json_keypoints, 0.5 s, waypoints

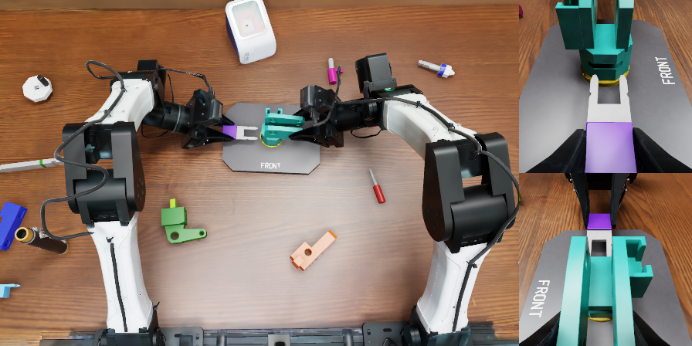R 417 -40 69, 5 87 -50, 100 -6 -1, 37. L 424 102 42, -6 -89 -46, -100 7 1, 30. Camera 49 44 896, 31 -1 -95, -2 -100 0
{"right": {"points": [411.7, -143.7, 128.4, 389.0, -38.0, 69.2, 445.4, -41.2, 68.7]}, "left": {"points": [431.6, 208.3, 96.4, 399.1, 103.4, 42.0, 448.6, 100.1, 41.3]}}

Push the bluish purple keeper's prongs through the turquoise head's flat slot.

{"right": {"points": [407.9, -147.4, 110.7, 403.2, -48.8, 41.7, 423.1, -50.5, 40.9]}, "left": {"points": [433.2, 205.3, 100.3, 415.9, 99.6, 45.2, 435.9, 98.3, 45.1]}}
